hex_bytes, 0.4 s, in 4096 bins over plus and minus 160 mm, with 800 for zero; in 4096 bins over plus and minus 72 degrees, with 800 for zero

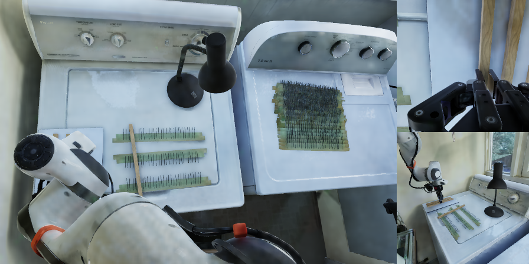R -201 840 76, -1 100 -1, -100 -1 -9, 12. Camera 875, 20 95 26, 98 -21 0

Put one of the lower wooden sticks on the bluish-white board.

80580280A809802801FFF
